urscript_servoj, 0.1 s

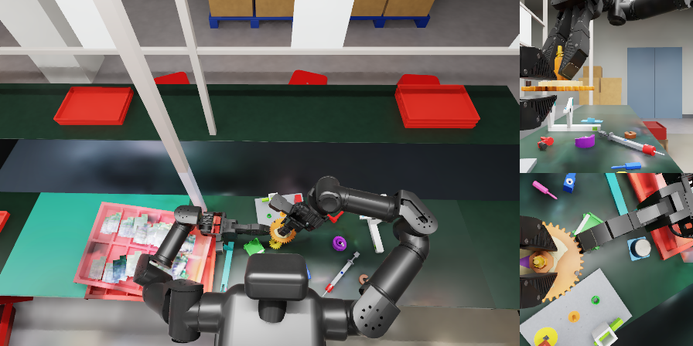R joints -99 -46 88 -122 -131 66 -35, 346 -44 218, 14 31 -94, 90 -43 -1, 27. L joints -26 42 -30 -86 -51 -73 6, 343 22 191, -1 -100 1, 1 -1 -100, 19. Camera -89 12 1319, 53 3 -85, 3 -100 -2
servoj([-1.7322, -0.8039, 1.5427, -2.1245, -2.2795, 1.1584, -0.6054]) # right
rq_move(191) # right
servoj([-0.4587, 0.7413, -0.5158, -1.4945, -0.8963, -1.2673, 0.1049]) # left
rq_move(210) # left

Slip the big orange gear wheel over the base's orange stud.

servoj([-1.7276, -0.8018, 1.5485, -2.1165, -2.2802, 1.1480, -0.6160]) # right
rq_move(255) # right
servoj([-0.4418, 0.8018, -0.4950, -1.4604, -0.8592, -1.2993, 0.1271]) # left
rq_move(209) # left
